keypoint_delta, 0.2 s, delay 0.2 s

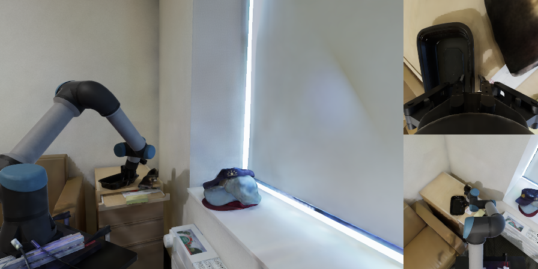R -452 484 1413, -33 93 16, 83 37 -42, 29. Camera 506, 0 13 99, 100 -2 0

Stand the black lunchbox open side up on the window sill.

R501499502524511487476490511
